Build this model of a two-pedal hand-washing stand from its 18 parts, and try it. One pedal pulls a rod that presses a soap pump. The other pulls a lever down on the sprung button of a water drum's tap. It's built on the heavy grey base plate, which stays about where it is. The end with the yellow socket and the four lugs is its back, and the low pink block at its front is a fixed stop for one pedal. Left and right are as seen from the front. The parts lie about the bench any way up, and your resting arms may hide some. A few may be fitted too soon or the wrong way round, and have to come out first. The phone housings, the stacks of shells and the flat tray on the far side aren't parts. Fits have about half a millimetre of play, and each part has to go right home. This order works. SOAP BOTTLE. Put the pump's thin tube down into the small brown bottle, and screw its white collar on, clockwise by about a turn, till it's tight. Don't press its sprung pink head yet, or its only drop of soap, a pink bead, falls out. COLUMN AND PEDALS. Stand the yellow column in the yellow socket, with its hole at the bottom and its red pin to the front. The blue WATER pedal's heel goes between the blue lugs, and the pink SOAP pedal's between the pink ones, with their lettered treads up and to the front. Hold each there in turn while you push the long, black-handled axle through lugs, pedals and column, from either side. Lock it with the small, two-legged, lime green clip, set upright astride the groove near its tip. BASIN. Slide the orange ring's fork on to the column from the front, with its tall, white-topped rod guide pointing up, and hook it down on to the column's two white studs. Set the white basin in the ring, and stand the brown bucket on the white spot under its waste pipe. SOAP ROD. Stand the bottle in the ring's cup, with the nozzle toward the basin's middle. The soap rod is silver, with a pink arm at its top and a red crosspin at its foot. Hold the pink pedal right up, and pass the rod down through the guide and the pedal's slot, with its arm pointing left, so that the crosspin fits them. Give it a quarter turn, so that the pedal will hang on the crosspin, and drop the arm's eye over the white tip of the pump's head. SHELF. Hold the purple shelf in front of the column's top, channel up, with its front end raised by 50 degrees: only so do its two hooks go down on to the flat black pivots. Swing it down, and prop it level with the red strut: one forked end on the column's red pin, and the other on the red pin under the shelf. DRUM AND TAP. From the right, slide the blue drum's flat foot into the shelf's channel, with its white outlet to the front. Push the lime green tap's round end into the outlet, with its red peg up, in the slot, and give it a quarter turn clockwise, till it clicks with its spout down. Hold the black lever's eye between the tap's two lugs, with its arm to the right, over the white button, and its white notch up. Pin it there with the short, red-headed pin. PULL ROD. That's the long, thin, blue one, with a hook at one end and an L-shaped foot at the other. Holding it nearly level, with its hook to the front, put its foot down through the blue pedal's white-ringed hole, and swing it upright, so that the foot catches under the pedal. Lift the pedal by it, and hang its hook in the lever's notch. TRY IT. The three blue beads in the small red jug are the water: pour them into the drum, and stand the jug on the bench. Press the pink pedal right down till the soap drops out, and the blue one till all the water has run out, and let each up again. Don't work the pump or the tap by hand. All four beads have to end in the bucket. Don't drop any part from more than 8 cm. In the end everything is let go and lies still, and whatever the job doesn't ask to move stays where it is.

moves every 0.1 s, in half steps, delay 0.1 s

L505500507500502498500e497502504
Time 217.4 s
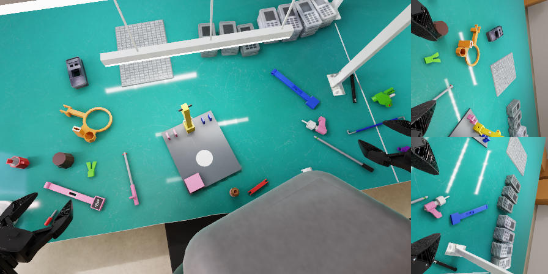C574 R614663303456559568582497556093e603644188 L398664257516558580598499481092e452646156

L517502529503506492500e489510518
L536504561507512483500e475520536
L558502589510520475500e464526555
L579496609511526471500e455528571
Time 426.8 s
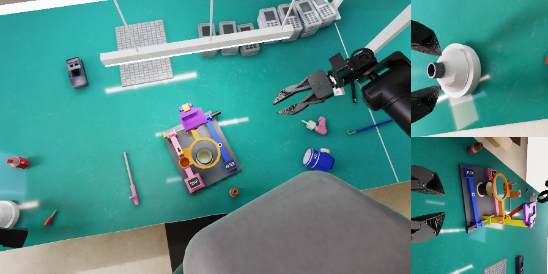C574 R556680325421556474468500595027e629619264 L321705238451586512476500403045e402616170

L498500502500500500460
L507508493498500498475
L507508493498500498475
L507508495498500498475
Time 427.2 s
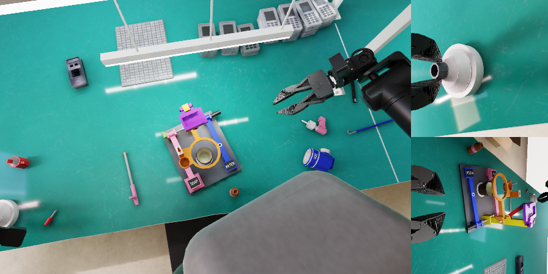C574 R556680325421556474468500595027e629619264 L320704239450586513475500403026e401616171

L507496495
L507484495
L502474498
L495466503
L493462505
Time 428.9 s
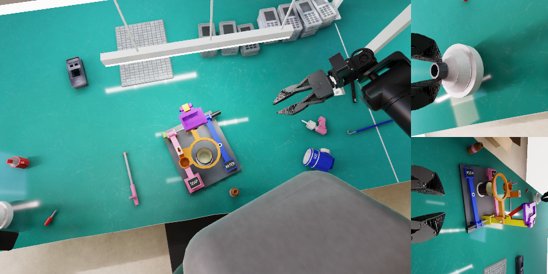C574 R556680325421556474468500595028e629619264 L321697238451586512475500403026e401614168

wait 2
L528504523503508494490e500500500
L605512583516526476490e503502496
L716510645528552454490e505504495
L815486664537570439490e508506491
L707484595523544461490e505504493
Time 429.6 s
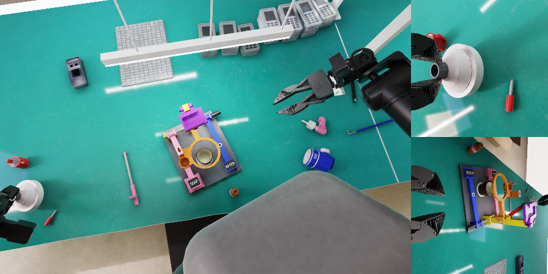C574 R556680325421556474468500595028e629619264 L352697260478591535454523414026e402614168

L736456567524550457490e505502493
L841408561534570435490e508504491
L742430530522550455490e505504493
L702422492517542460490e505504493
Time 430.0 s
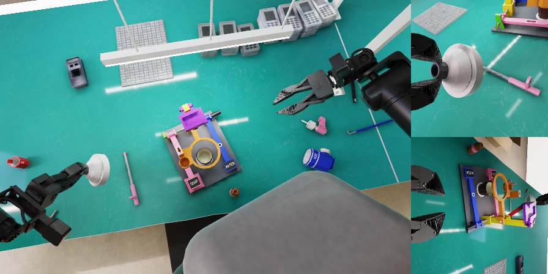C574 R556680325421556474468500595028e629619264 L407684276529580552440558445026e403615167

L726396474520546453490e506502491
L680410468517540462490e505502493
L570468480505516485490e503502496
L515496494
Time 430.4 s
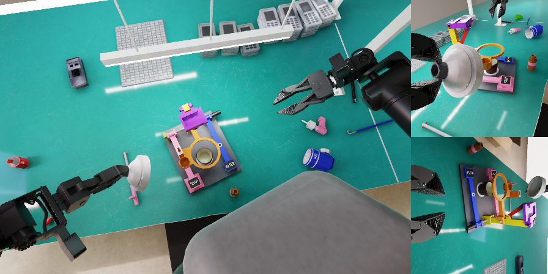C574 R556680325421556474468500595028e629619264 L442668272561563549446578467026e403615166

L504498499
hold
hold
L513504498499498492490e509510493
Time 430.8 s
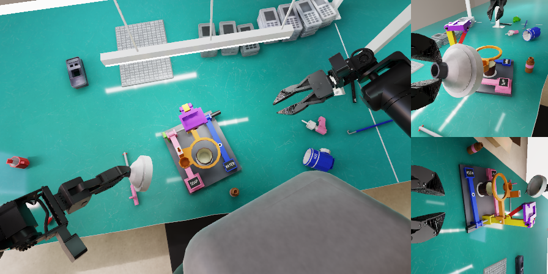C574 R556680325421556474468500595028e629619264 L443667272562562548447578468026e403616166

L539510495499488471490e530532481
L574512496498476443490e561560466
L601510501496468420490e590582461
L616502512498464408490e611590466
